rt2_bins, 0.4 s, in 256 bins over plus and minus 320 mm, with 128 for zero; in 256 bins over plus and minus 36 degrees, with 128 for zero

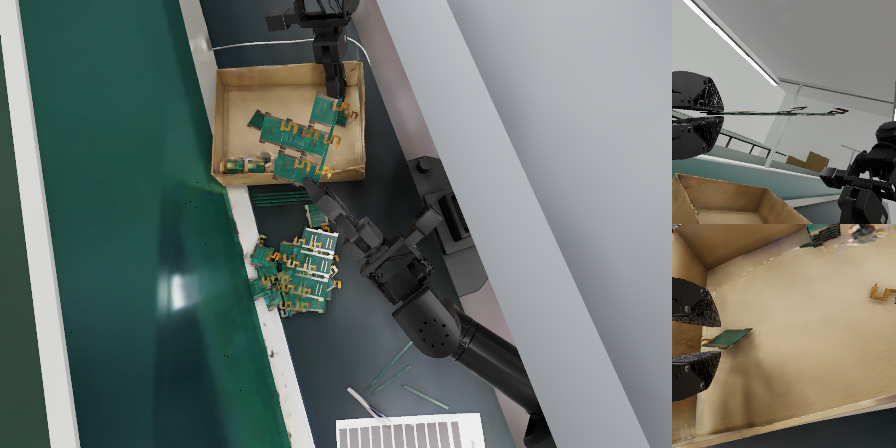R 214 -305 55, 0 47 -88, -49 -77 -41, 24. L 346 -72 228, 45 -87 21, -24 -34 -91, 3. Camera 356 117 766, -6 -19 -98, -95 30 0

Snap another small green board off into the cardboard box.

0 127 126 130 113 139 127 178 128 128 128 128 128 128 255
